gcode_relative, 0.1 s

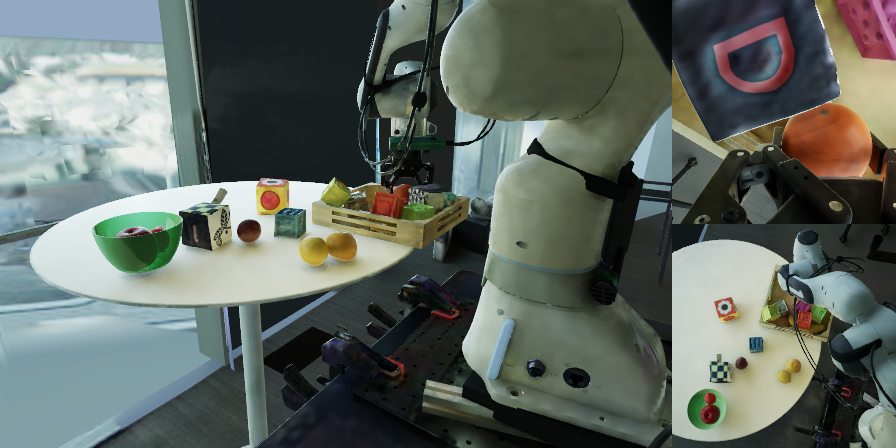R 443 -511 35, 0 0 -100, 80 60 0, 69. Camera -82 476 325, 58 -75 -31, -79 -61 0

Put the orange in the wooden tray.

G91 G1 X0.8 Y-0.8 Z-0.3 A-0.1 B-0.1 C0.0 S33.7
